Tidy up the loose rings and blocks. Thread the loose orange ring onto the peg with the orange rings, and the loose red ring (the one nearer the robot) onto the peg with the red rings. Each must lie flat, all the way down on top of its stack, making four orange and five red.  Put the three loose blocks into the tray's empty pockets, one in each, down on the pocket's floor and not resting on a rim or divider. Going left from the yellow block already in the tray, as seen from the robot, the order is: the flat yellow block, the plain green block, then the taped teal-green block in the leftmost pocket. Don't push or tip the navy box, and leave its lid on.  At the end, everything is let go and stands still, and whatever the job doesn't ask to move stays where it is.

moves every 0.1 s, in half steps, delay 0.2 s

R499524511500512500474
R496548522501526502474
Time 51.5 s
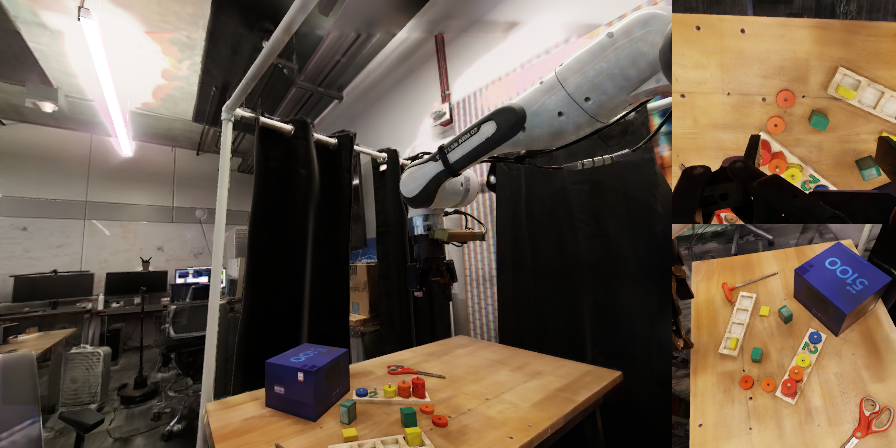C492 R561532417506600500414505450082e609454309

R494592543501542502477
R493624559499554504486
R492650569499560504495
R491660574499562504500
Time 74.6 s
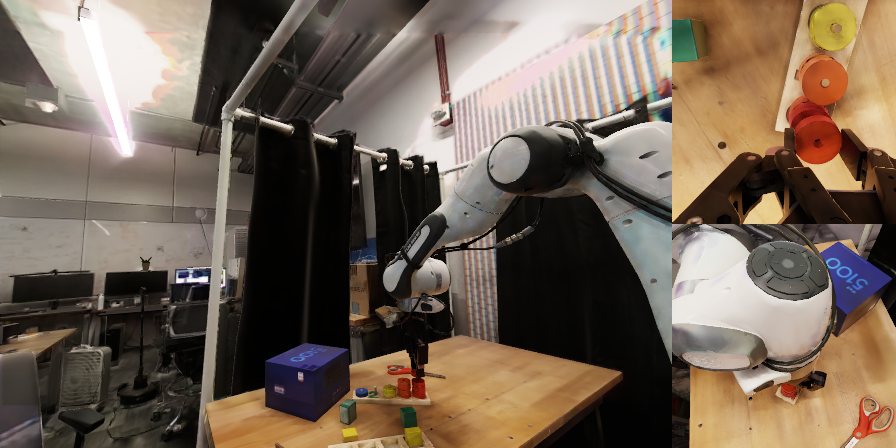C492 R557582455500600500495500600035e590465353

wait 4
R501502498
R501506498
R501510498
R501514498
R501516498
R501518498
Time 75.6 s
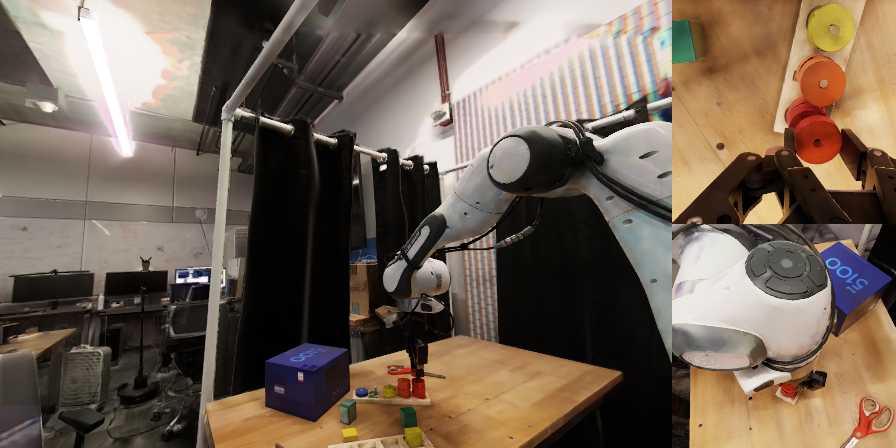C492 R557583456500600500496500600035e590465353

R501518498
R501518498
R501514498
R502510499
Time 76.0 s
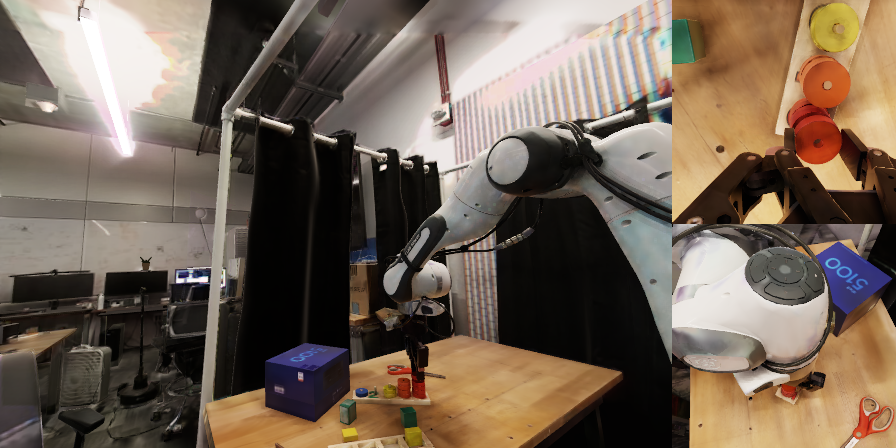C492 R557585455500600500496500600035e590465353

R500506500
R500504500
R500504500
R500504500
R500504500
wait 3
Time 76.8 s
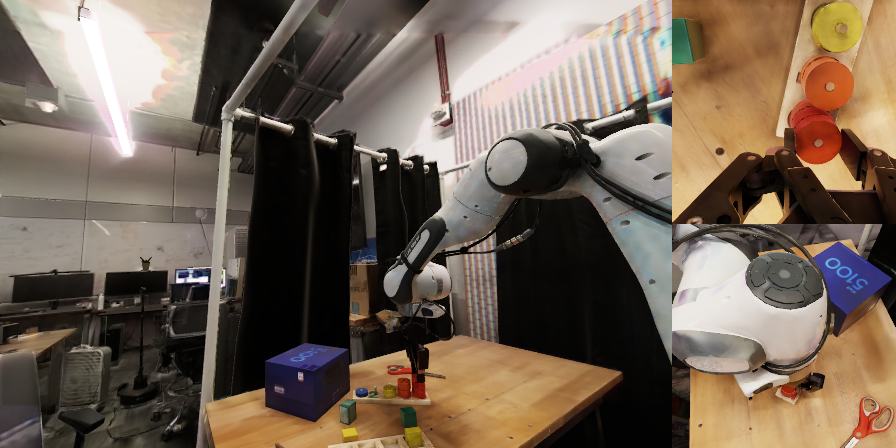C492 R557586455500600500496500600035e590466354

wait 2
R500500500500502500518
R500500500500502500518
R500500500500502500518
R502500499500502500511
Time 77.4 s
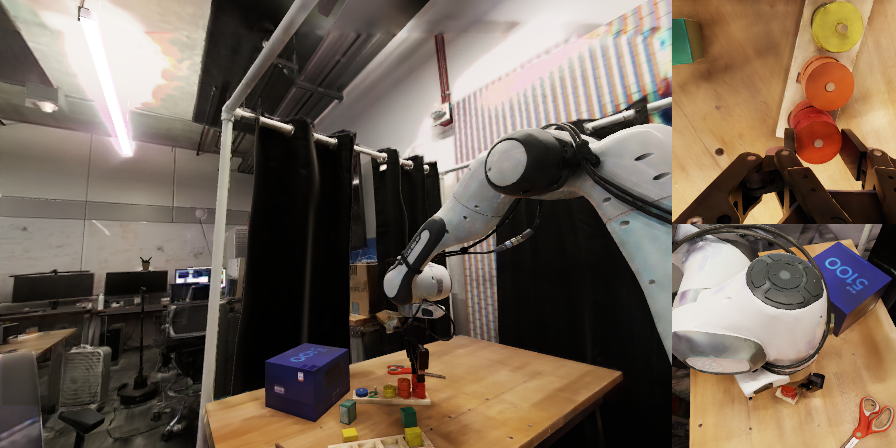C492 R557586455500600500496500600041e589466354

R494480495500494500500
R486460489500484500500
R462454472500458500500
R440450453500432500500
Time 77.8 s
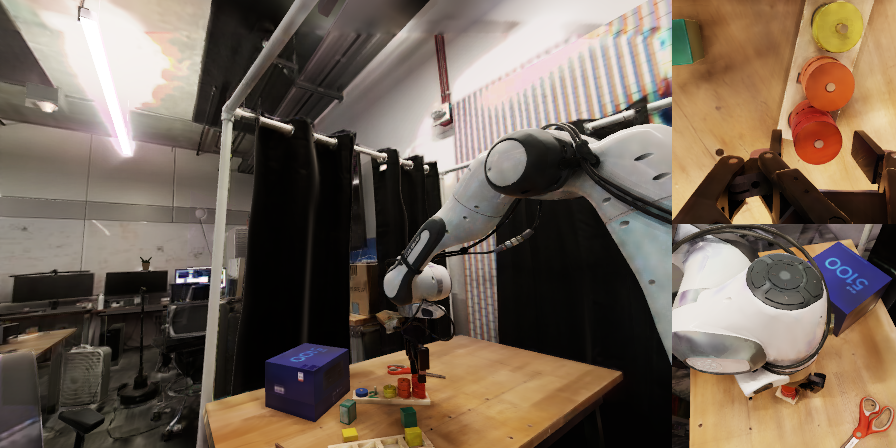C492 R557585455500600500495500600053e589465353

R419462432498414499500
R409476414497404497500
R407490405496400495500
R406498403498398494500
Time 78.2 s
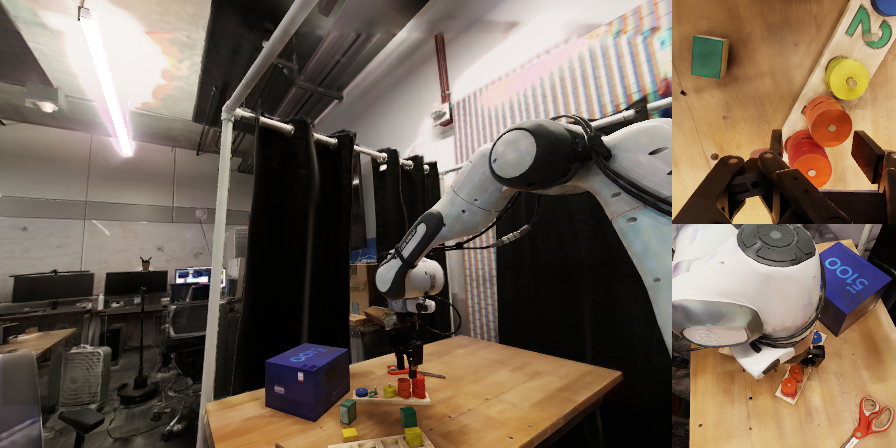C492 R544581450498600501460498592053e589464350

R407506407500396494500
R408510411503396495500
R408514417503396497500
R409516421503396497500
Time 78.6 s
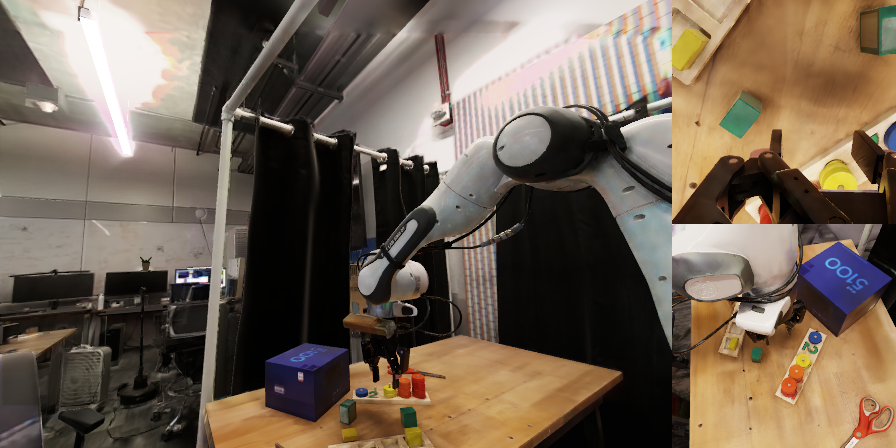C492 R527583436498600499420500561053e586463347

R419520432503402497500
R426524443505408496500
R442530459503420497500
R453532470503430497500
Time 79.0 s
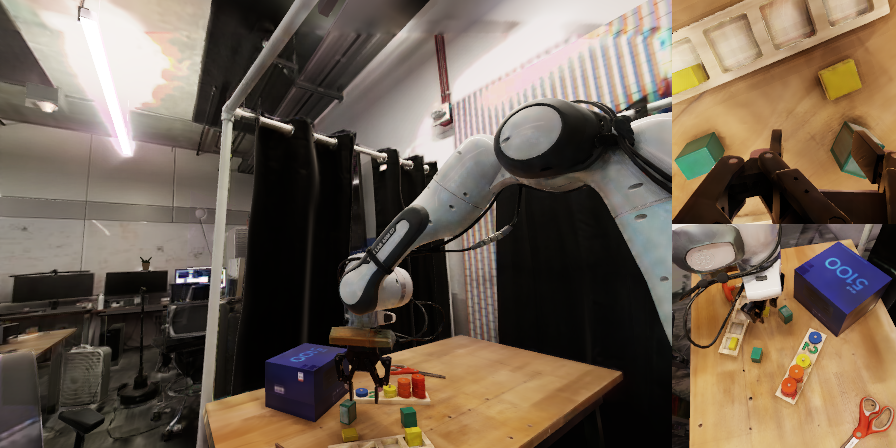C492 R512586423499600498401499516053e583464346

R470534484503448497500
R482534495503464497500
R492522502503476497500
R495512506504484499500
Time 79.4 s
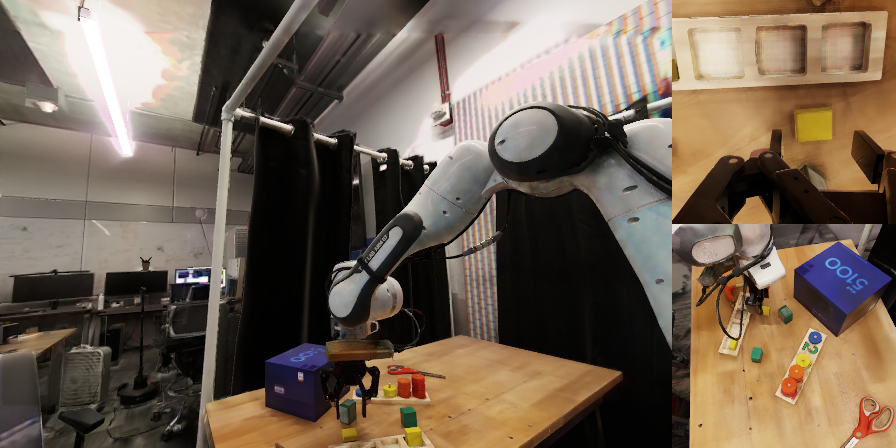C492 R506591418499600498401499489053e580465347

R498502507504488499500
R500496506504492499500
R500496506503492497500
R500496506503492497500
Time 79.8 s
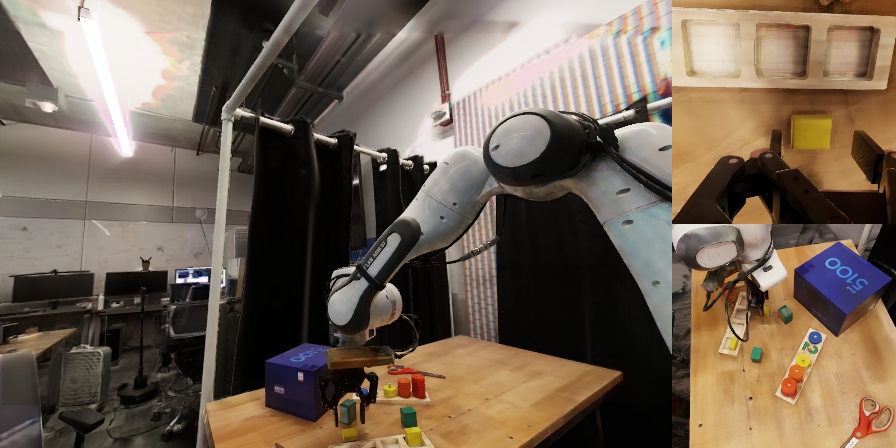C492 R506593418499600499401499485053e579466348

R499496504501494498500
R499496502
R499496504
R501496504
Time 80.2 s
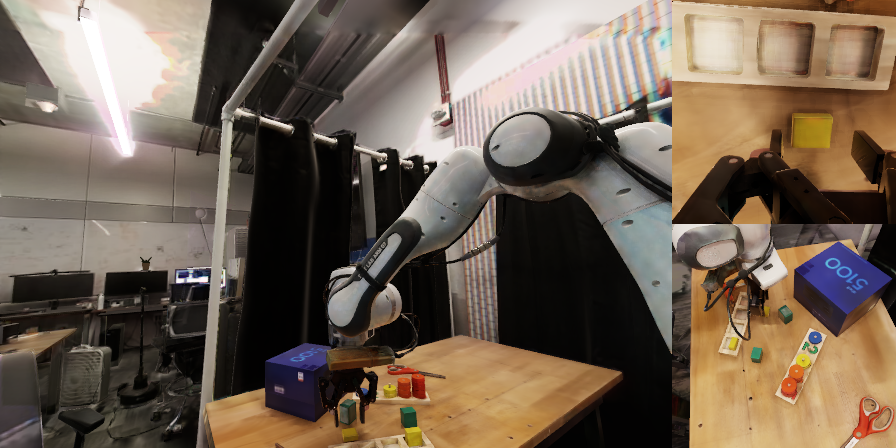C492 R505593418500600500401500483053e579466348

R503498503
hold
hold
hold
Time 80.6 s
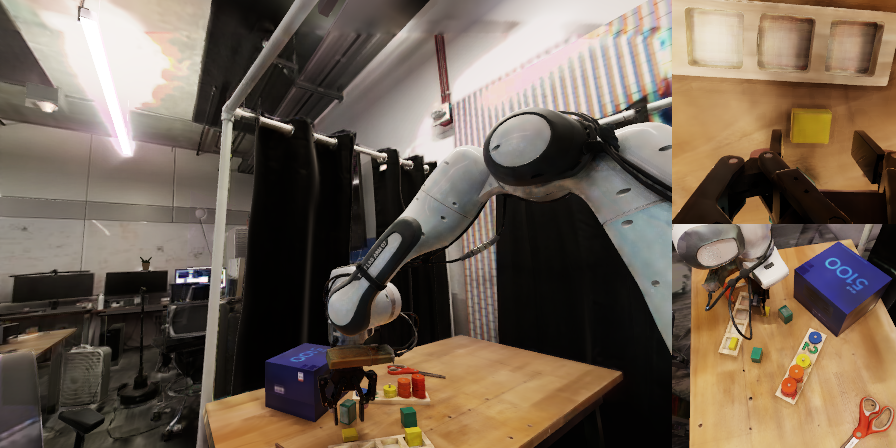C492 R505593419500600500402500482053e579466348

hold
hold
hold
hold
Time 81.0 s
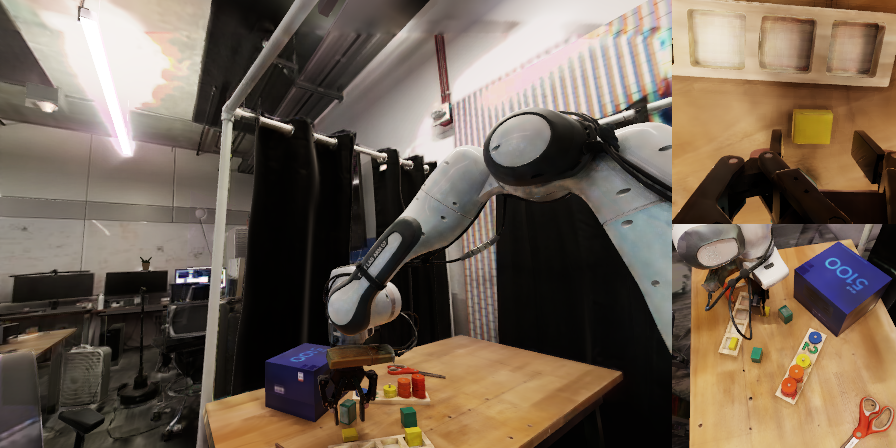C492 R506593419500600500402500482053e580466348

hold
R499514498
R499524498500504500500
R499532498
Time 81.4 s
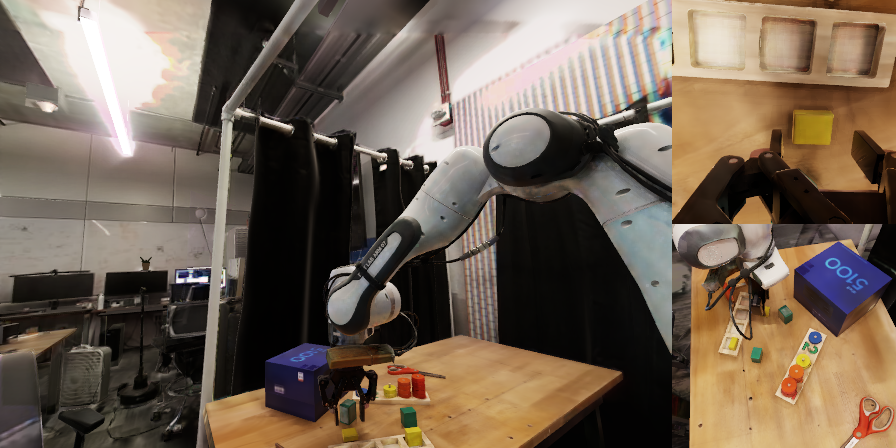C492 R506593419501600499402500482053e579466349

R498536501
R497530503
R493524506505504503500
R494514508506504505500
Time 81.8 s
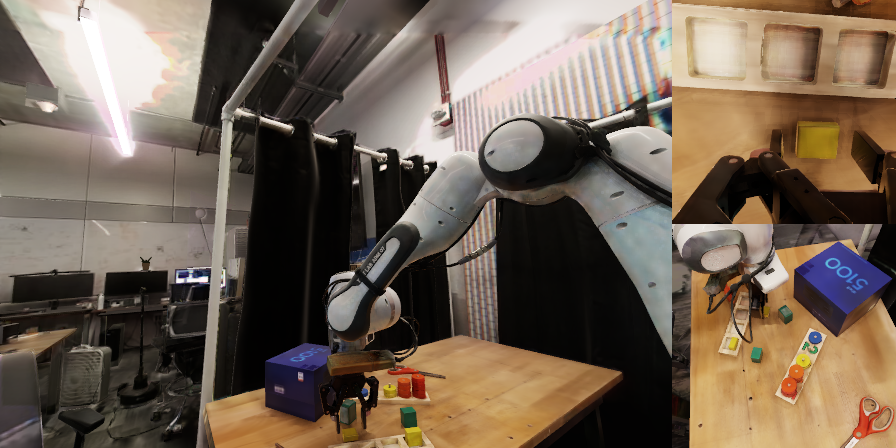C492 R506597418502600497402501482053e578467350

R494506508506504505500
R494502508506504505500
R496502507506504505500
R496502507505504503460
